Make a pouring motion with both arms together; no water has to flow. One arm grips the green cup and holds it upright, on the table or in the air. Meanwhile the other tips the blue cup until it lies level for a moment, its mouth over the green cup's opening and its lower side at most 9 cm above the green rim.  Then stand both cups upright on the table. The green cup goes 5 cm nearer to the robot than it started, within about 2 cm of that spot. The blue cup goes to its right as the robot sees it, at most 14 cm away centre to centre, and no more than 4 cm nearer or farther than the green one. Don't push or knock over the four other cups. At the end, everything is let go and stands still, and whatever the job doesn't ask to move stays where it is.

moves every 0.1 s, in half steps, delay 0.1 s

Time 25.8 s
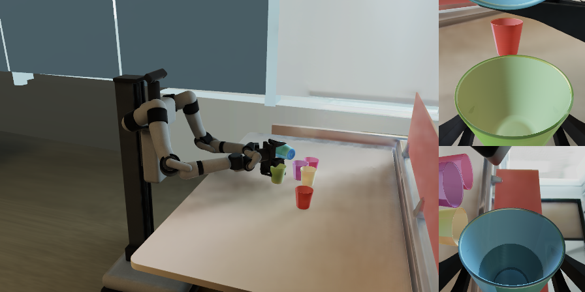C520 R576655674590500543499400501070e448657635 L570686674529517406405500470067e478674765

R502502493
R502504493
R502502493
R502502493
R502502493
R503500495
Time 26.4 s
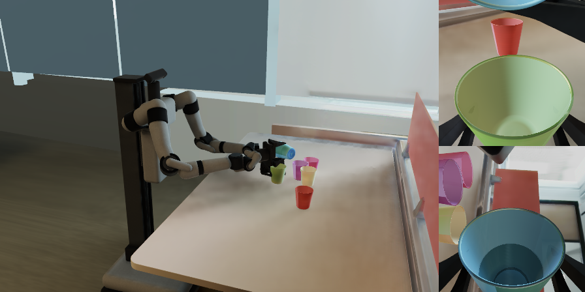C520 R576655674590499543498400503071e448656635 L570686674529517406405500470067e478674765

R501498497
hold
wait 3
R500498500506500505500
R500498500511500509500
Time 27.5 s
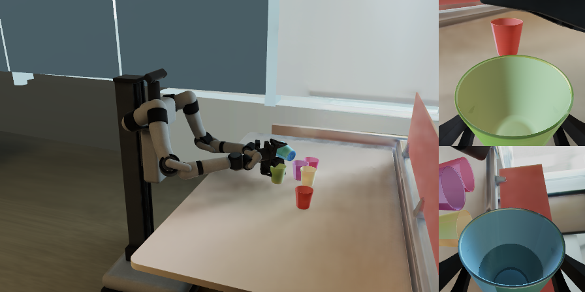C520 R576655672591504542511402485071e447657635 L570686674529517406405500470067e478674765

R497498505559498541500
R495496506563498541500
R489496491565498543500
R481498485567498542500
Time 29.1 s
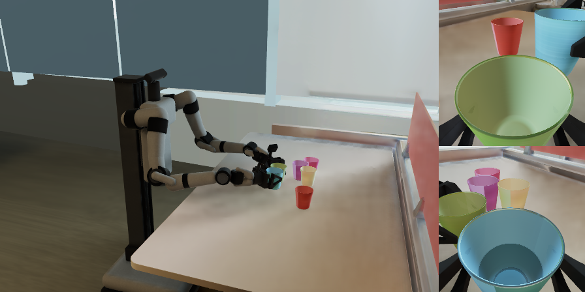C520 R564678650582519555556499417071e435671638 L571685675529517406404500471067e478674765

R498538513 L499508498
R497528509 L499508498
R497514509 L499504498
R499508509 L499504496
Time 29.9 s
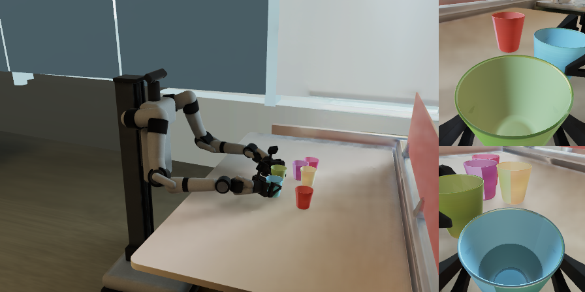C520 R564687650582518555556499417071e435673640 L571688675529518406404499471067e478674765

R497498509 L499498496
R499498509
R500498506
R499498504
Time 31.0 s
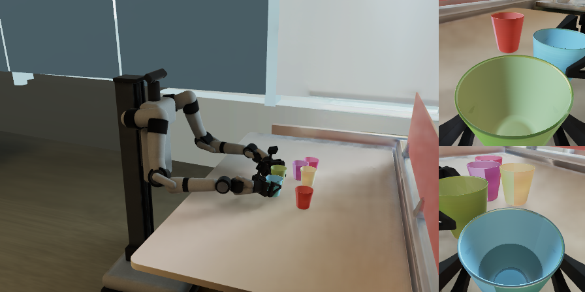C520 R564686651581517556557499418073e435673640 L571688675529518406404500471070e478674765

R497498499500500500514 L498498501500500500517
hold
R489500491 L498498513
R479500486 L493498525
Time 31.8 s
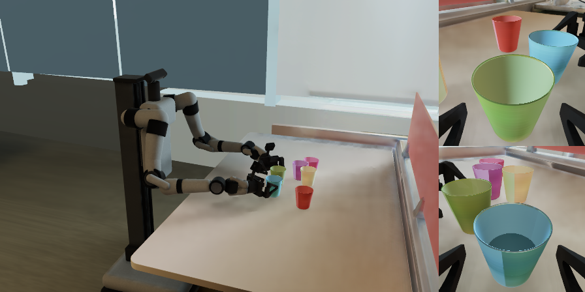C520 R556684647581516556557499418089e428674638 L568686683529517406404501471089e474675772

R455478470 L484480551
R468484477 L489484539
R482494491 L491494519
R492500496 L497498509
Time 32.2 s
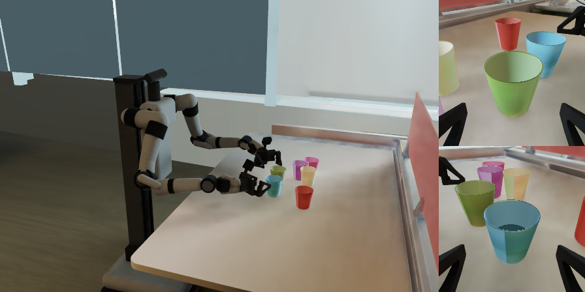C520 R548680641581517556557499418089e421674635 L565681692529517406404501471089e471675779

L499502503
hold
hold
hold
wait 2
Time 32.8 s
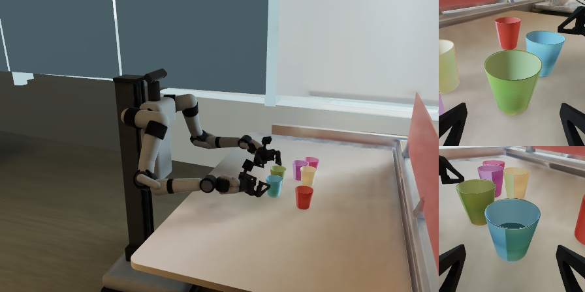C520 R548680641581517556557499418089e421674634 L565682692528517406404500471089e471675780

hold
R499496498
R499496498
hold
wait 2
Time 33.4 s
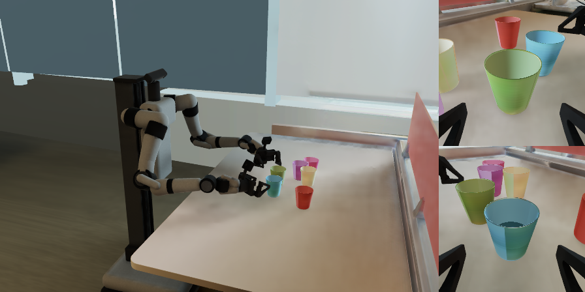C520 R548680641581517556557499418089e421673634 L565682692528518406404500471089e471675780

hold
hold
hold
hold
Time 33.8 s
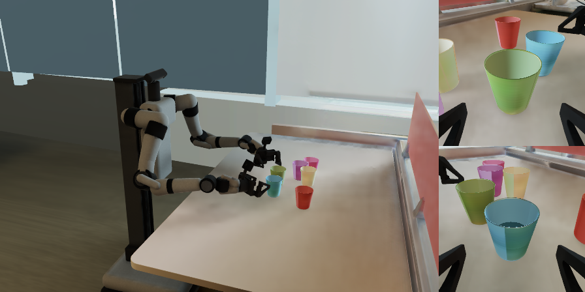C520 R548680641581517556557499418089e421673634 L565682692528518406404500471089e471675780

hold
hold
hold
hold
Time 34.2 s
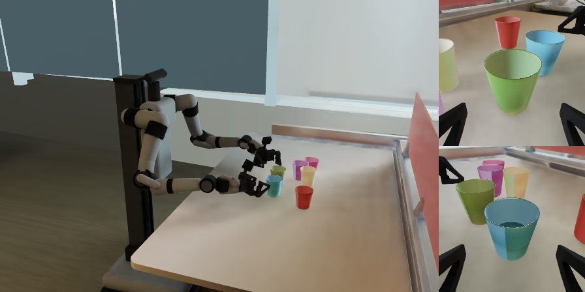C520 R548680641581517556557499418089e421673634 L565682693528518406404500471089e471675780

hold
hold
hold
hold
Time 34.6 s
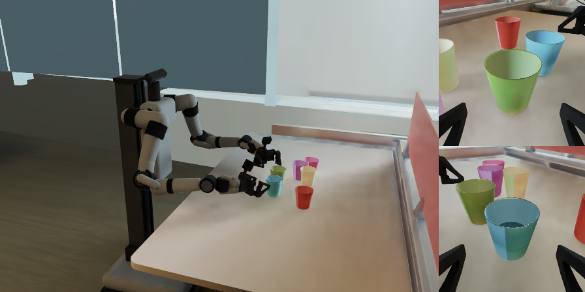C520 R548680641581517556557499418089e421673634 L565682693528518406404500471089e471675780

done
